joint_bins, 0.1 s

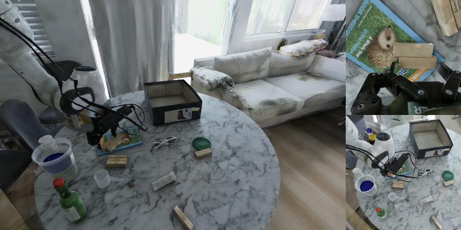R joints 7 22 -2 -136 2 159 -94, 502 46 24, 0 0 -100, -99 -11 0, 88. Camera 200 -513 570, 68 46 -57, 56 -83 1

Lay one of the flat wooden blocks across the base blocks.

128 129 128 128 128 129 128 254
